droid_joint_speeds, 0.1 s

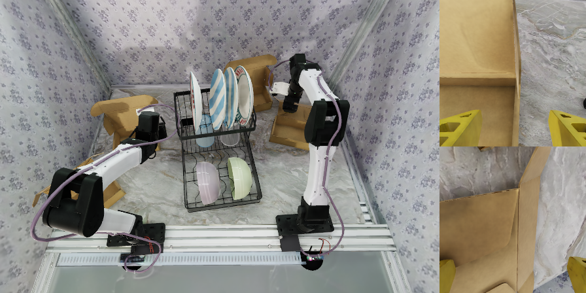R joints -3 133 120 -59 7 -74, 526 -354 91, 30 -15 -94, 88 -32 34, 85. L joints -19 81 43 -2 -22 -15, 384 252 127, 77 17 -61, 17 -98 -5, 49. Camera -141 9 852, 50 -3 -86, -6 -100 -1

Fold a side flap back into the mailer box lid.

[-0.01, -0.03, 0.03, -0.05, 0.00, -0.02, 0.09, 0.00, 0.00, -0.02, 0.01, 0.01, 0.01, 0.47]
